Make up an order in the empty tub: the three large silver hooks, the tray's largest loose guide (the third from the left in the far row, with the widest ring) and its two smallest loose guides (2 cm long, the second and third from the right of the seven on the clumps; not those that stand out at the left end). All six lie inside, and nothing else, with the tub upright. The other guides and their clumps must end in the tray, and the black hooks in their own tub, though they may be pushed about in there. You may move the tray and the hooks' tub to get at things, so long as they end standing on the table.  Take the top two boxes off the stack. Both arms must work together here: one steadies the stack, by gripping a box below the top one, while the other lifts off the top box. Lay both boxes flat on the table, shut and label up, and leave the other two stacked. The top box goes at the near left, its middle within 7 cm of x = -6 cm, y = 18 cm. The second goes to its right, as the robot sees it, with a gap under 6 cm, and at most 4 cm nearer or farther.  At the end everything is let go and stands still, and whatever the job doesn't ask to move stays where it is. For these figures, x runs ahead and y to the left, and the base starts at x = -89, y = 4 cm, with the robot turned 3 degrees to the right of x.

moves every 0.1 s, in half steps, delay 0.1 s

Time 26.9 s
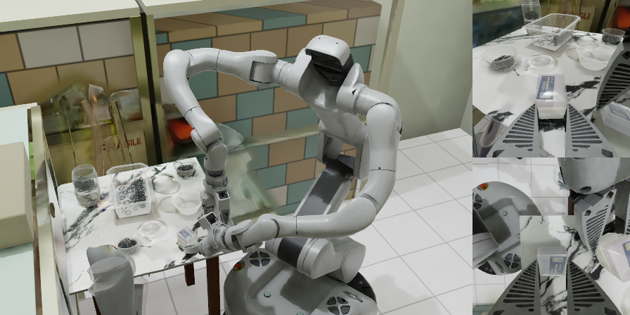C534 R480812593499600498406499465051e449686652 L459814574445564553570500572052e587731523 E500533

R503500503
R505502506
R504504507
R502504506502500499500
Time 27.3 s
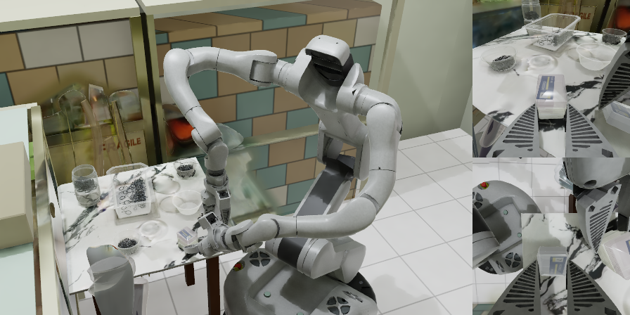C534 R481812593499600498406499465051e449686652 L459814574445564553570500572052e587731523 E500533

R501504507
R501502507
R501502507
R501506507
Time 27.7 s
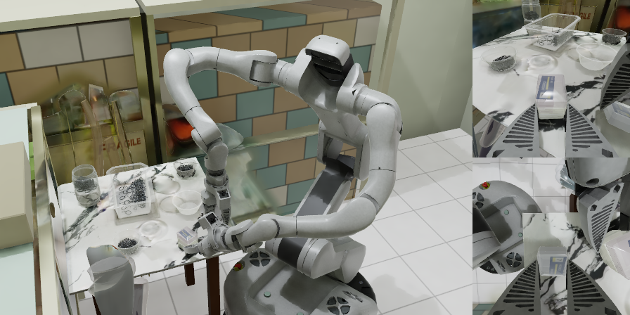C534 R482812594500600498406500465051e449686652 L459814574445564553570500572052e587731523 E500533

R499508506
R499508506
R500510503
R500510503
R498510501
R498510501
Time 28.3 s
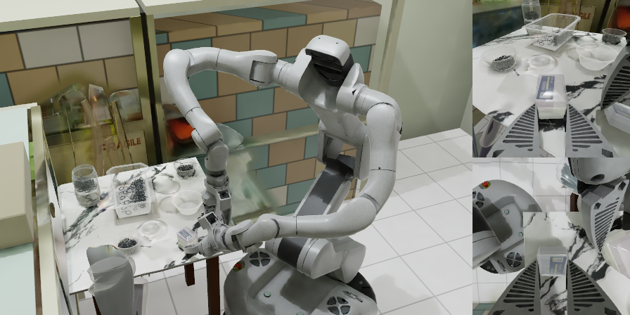C534 R482813594500600498406500465051e449686652 L459814574445564553570500572052e587731523 E500533

R498510501
R498510501
R500510503503502500500
R501510502
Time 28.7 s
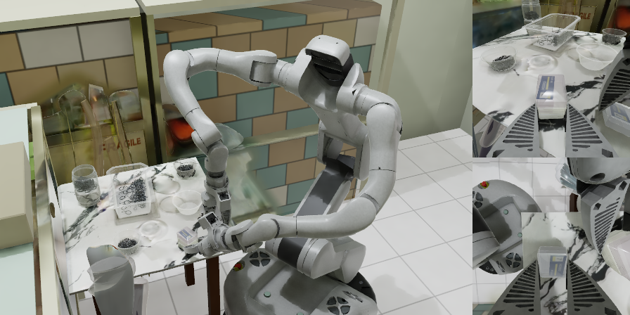C534 R482814594500600499406500465051e449687651 L459814574445564553570500572052e587731523 E500533

R501510502
R502508499
R500508497
R500508497
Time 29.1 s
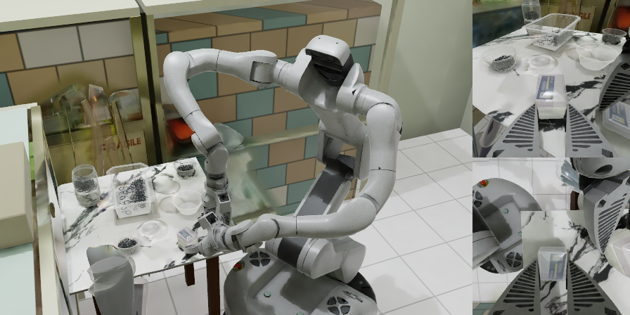C534 R482816594500600500406500466051e449687650 L459814574445564553570500572052e587731523 E500533

R500508497
R500508497
R499508496500500500500
R497506497
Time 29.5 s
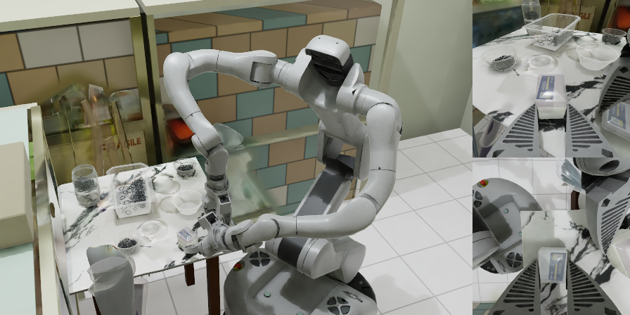C534 R482816594501600500406501466051e449687649 L459814574445564553570500572052e587731523 E500533

R499504498
hold
hold
hold
R499500498500500500520
